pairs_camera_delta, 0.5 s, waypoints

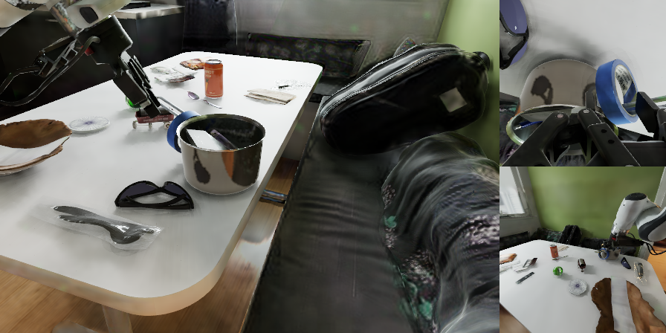R -191 -117 626, 43 73 54, -20 -50 84, 46. Camera 356, 4 -86 -50

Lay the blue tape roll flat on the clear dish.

position x=+29 y=+44 z=+33 rotation rx=-0.3 ry=-0.8 rz=-0.7 grip=-1
